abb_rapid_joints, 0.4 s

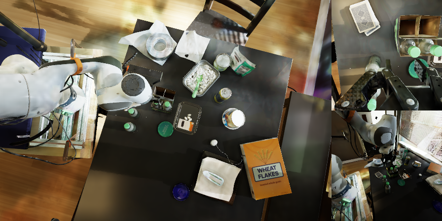R joints 53 -22 -57 -154 -23 140 117, 408 5 231, 3 7 -100, 99 -17 1, 46. Camera 511 -173 1207, -1 13 -99, 100 8 0
MoveAbsJ [52.9,-22.4,-57.0,-153.5,-23.0,139.8,116.6], vmax, fine, tool0;
g_MoveTo 46.4;

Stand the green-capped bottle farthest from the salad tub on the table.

MoveAbsJ [64.0,-2.0,-63.6,-147.5,-4.4,147.3,104.0], vmax, fine, tool0;
g_MoveTo 46.3;
